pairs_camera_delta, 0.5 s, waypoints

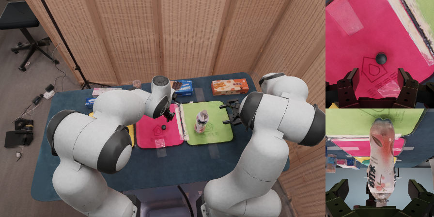R 320 33 1074, -91 25 34, 4 85 -52, 85. L 1 50 1114, 3 51 86, 88 39 -26, 55. Camera 1101, -2 -52 -85

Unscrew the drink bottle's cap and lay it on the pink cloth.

R: position x=-2 y=+1 z=-6 rotation rx=-0.6 ry=+0.3 rz=-0.7 grip=-1 | L: position x=-2 y=+2 z=-2 rotation rx=-1.0 ry=-0.4 rz=+0.3 grip=+1
